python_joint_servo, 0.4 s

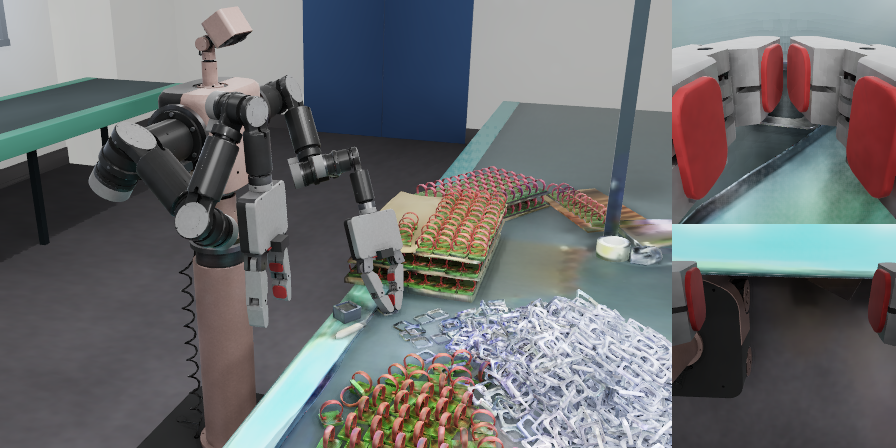R joints -34 72 -115 118 70 -146 -113, 350 -420 203, 4 2 -100, -1 -100 -2, 104. L joints -117 -112 152 -77 -2 86 -30, 486 35 9, 34 -25 -91, -61 -79 -1, 20. Camera 949 -1678 898, -32 88 -34, 94 34 0
right.servo_j([-0.594, 1.265, -2.002, 2.051, 1.220, -2.552, -1.975])
right.gripper.move(0.104)
left.servo_j([-2.034, -1.955, 2.646, -1.346, -0.033, 1.505, -0.524])
left.gripper.move(0.020)

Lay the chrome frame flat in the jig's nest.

right.servo_j([-0.596, 1.258, -1.995, 2.052, 1.224, -2.555, -1.979])
right.gripper.move(0.106)
left.servo_j([-2.037, -1.970, 2.630, -1.356, -0.025, 1.530, -0.510])
left.gripper.move(0.034)
